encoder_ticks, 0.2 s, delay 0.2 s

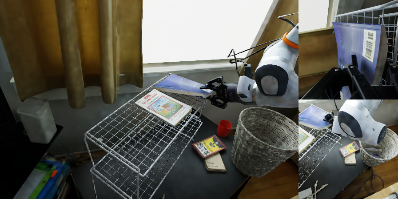R joints -31 16 13 -143 124 131 106, 554 -38 415, 79 42 -44, -39 -20 -90, 38. Camera 11 445 870, 74 -31 -60, -34 -94 7
1699,2234,2201,416,3461,3541,3255,38

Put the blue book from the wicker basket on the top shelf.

1669,2183,2180,358,3417,3508,3268,38
